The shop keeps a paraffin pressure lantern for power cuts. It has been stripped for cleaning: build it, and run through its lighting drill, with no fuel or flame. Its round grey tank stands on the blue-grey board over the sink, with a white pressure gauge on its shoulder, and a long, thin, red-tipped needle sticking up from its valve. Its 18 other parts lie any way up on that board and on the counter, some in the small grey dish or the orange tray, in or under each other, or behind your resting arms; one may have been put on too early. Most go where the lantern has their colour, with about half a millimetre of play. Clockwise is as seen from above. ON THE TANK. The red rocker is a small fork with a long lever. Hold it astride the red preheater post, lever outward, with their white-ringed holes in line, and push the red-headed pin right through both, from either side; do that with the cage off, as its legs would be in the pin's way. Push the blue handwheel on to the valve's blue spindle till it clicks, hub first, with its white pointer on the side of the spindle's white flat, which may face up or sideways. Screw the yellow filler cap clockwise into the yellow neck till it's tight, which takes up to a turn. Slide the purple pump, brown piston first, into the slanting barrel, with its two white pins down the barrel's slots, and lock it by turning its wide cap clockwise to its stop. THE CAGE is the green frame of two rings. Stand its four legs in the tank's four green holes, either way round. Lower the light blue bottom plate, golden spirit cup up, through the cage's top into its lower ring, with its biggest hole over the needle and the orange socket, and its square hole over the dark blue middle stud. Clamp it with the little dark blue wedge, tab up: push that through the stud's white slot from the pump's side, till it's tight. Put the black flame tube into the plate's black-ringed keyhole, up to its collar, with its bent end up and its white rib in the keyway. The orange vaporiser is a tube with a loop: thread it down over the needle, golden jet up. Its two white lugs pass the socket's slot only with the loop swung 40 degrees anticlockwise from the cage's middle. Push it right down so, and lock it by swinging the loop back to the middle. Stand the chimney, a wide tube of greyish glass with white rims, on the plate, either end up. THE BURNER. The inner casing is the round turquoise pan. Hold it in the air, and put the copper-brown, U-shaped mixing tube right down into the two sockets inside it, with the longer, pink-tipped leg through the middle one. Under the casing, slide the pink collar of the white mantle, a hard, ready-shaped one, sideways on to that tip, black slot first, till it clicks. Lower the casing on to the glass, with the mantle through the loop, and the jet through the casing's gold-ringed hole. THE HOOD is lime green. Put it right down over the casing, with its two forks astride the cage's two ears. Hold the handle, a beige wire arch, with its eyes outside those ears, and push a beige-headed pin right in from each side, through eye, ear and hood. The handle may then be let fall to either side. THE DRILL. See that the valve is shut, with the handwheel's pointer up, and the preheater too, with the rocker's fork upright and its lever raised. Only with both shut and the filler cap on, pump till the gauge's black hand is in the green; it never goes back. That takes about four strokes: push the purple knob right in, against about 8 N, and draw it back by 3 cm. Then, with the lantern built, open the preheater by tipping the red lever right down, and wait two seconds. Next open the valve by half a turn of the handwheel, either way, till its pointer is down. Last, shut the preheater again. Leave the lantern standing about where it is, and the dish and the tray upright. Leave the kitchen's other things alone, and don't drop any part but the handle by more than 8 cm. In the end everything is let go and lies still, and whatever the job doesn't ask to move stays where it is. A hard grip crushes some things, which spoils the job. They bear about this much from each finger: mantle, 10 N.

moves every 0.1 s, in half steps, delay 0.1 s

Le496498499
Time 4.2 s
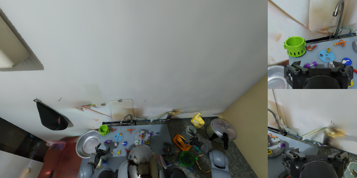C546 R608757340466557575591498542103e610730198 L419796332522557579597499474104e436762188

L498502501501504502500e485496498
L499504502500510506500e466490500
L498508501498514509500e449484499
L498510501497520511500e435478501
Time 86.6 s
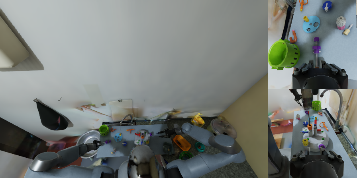C546 R555783347424564505511506599034e627668284 L401814340529586542515540409022e370669266

R522498512505496509500 L499502496
R516496510504496507500
R512492507503494510500
R515496508503496510500e521544485
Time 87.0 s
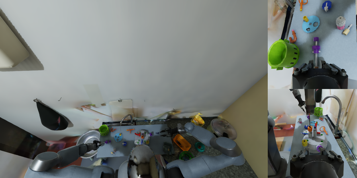C546 R558782349418557503506503600034e631676282 L401814339529586542515539409022e370669266

R515496508502498508500e521544479
R512496507502498508500
R511496507504498505500
R510498505502498506500
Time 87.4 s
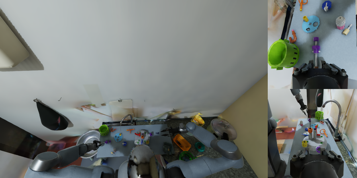C546 R561781349415553502503502600034e634683280 L401814339529586542515539409022e370669266

R509496503502496508500e514536490
R507500504e512532486
R506500505
hold
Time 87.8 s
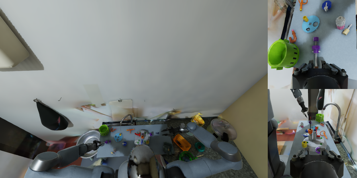C546 R562780350413549501501500600034e635687279 L401814339529586542515539409022e370669266

hold
hold
L501504502494500493500
L501506504488502489500
L497506511489502491500
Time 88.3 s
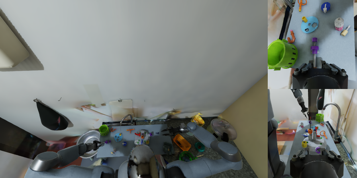C546 R562780350413549501501500600034e635688279 L401815339533587537516534407022e370671266

L496506514489502491500
L497506511488504489500
L495506512488502489500
L495506512488502489500
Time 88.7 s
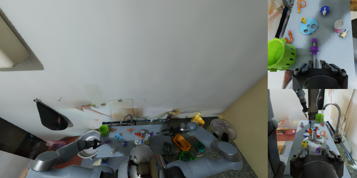C546 R562780350413549501501500600034e635688279 L401817340541587528516523404022e367676268

L497506511488502489500
L496508514488502489500
L495508512488502489500
L493508512488502489500
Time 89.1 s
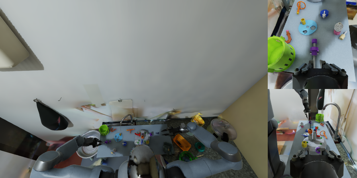C546 R562780350413549501501500600034e635688279 L402818340548585519515513402022e365683269

L493506512488502489500
L495508510489502491500
L494510508487502491500
L500512508492502494500
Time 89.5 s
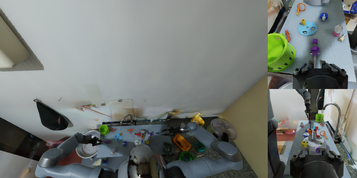C546 R562780350413549501501500600034e635688279 L402819342556582510514502401022e365689274

L500516508
L505516503
L506506505
L506504505
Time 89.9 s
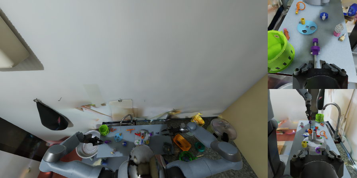C546 R562780350413549501501500600034e635688279 L403822342557582507513500401022e366690280

L506506507
L507508504
L507508504
L507508504
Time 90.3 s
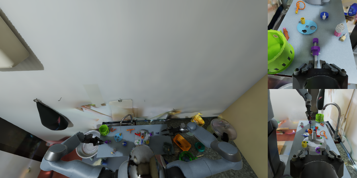C546 R562780350413549501501500600034e635688279 L404824342557582508514500401022e366691281

L505504503499500498478
L503500503499500498478e496508495
L499498504500500500487e495506491
L499500502501498502492
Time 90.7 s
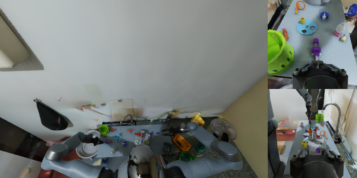C546 R562780350413549501501500600034e635688279 L405824343558581507513499401008e366692282

L499500502501500502493
L501498502502500499493
hold
hold
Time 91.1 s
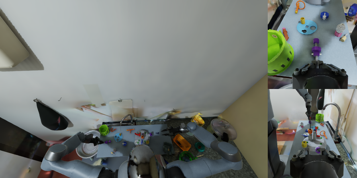C546 R562780350413549501501500600034e635688279 L405824343558581507514499401008e366692281

hold
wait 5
R490488507501498498500e497490505
R461452524506490492500e487468519
R418404539512480484500e472438533
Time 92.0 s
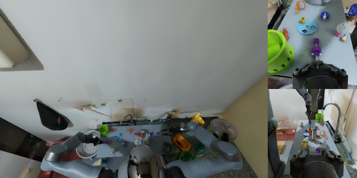C546 R561779351414551500500500600034e634685280 L404824343558581508514500401008e366692281

R378366539516470478500e456410542
R349352512520464471500e438390544
R336360476520460463500e423380536
R337384438520458456500e409378525
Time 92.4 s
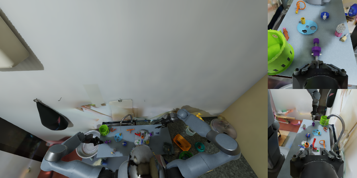C546 R537753357426567491479491597034e624667287 L405824343558581508514500401008e366692281

R356418410521460452500e402382513
R385454397521466452500e403396498
R418482399520470456500e411416489
R450498417515478466500e428438488
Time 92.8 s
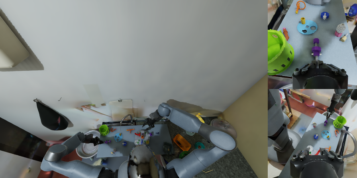C546 R510737341456589487452489587034e606646290 L405824343558581508514500401008e366692281

R474504449508488479500e455464490
R492504480503494491500e480486498
R498504494
hold
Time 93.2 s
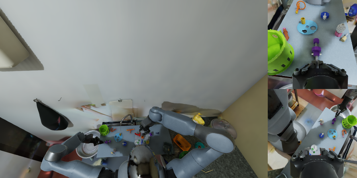C546 R505737333469594490444491583034e597638289 L405824343558581508514500401008e366692280

R499502496
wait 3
L502472499
L504444499
L543434496493500490493
L576438488488498481493
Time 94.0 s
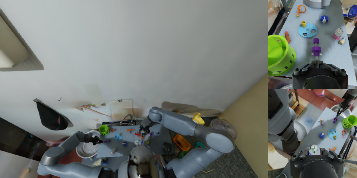C546 R505738332469595489444491582034e597638289 L406817343559581507514498401008e365690276

L591442483485498479493
L595442482485498477493
L597442481485500477493
L595442484485500479493
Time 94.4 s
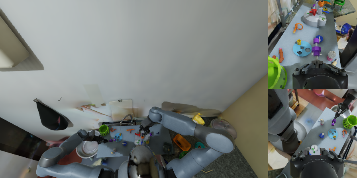C546 R505738332469595489444491582034e597638289 L424805340570571501516486402008e365688275

L595440482485500479493
L594440480485498477493
L595440482487498477493
L594440480489500478493
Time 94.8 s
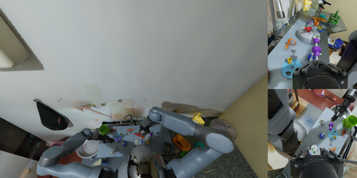C546 R505738332469595489444491582034e597638289 L443792338581559496515474405008e366687276

L593438476489500478493
L593438474489500478493
L592436479492500480493
L590436479492498481493
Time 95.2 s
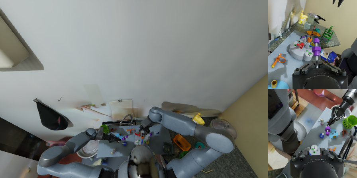C546 R505738332469595489444491582034e597638289 L462778335589545494511466407008e366686276

L591436475490498482493
L591434477492500480493
L590434479494500479493
L589438475492500480493e504504520
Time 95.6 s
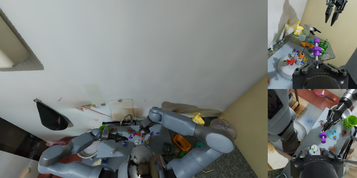C546 R505738332469595489444491582034e597638289 L481764332595531495508461408008e367686278

L591436475492500480493
L589436475492500481493
L552466480495500489493
L516494485
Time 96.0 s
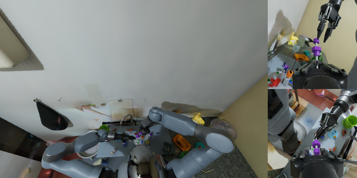C546 R505738332469595489444491582034e597638289 L497751329598518495504456410008e368686283

L501506496
L499504498
L499506498
L499506498
hold
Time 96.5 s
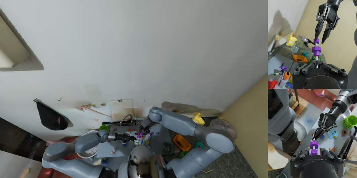C546 R505738332469595489444491582034e597638289 L499751328598517495503456410008e368686283

hold
hold
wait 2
R498514499501500502516
R495524497502498501516
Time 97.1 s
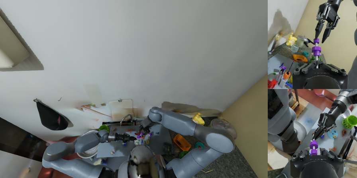C546 R505738332469594490444490582036e597638289 L499751328598517495503455411008e368686284

R498524494500498500511
R498520494
R497518497
R499516498
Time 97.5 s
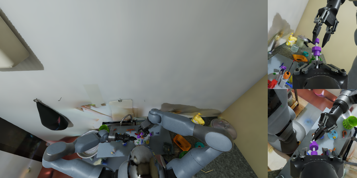C546 R504742331468594490443489582049e597639290 L498751328598517495503455411008e368686284

R502510499
R500510500
R500512500
R499514498
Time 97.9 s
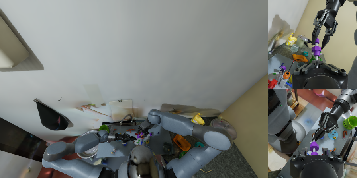C546 R503743331468594490443489582049e596639291 L498751328598517495503455411008e368686284

R500512500
R502510499
R502506499499500498469
R502506499499500498469
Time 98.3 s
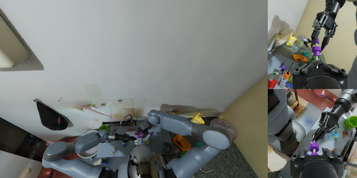C546 R503745331468594490443489581045e596639292 L498751328598517495503455411008e368686284

R502504501500500500478
R502502501500500500487
R502502501500500500487
R502502501500500500487
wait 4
L500498500500500500514
L500498500500500500511
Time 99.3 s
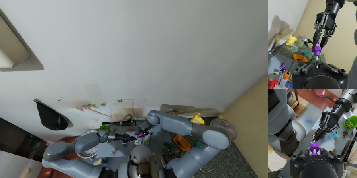C546 R503745331468594490443489581032e596639292 L498751328598517495503455411008e368686284

L499498498500500500508
R498498499 L500500500
R498498499
hold
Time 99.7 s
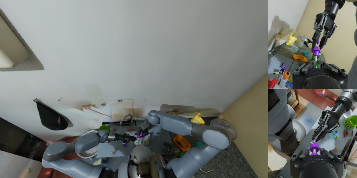C546 R503746331469594490443490581032e596639292 L498751328598517495503455411017e368686283

hold
L475496501
L451490502
L439496518507498504500
L438504529514498511500
L443514538522500516516
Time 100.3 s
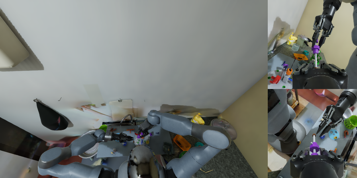C546 R503746331469594490443490581032e596639292 L489751329598520494503458410017e365688275

L447522547527500521516
L453534545527500519511
L456546542524498518500
L466540531517498514500
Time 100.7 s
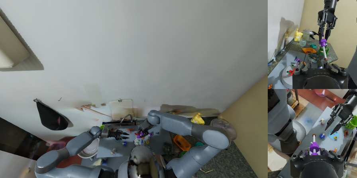C546 R503746331469594490443490581032e596639292 L479756336594534498507476403033e364688271

L470544526514498512500
L471556528517500514500
L471562523514500512500
L482542516507498508500
